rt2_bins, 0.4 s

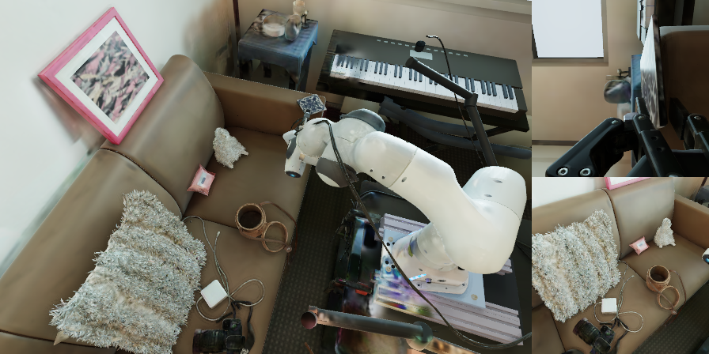R 464 -603 218, 4 -100 4, 2 -4 -100, 27. Camera 376 363 1199, 15 -50 -85, -96 -29 0

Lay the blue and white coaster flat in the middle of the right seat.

0 128 128 128 128 129 127 255
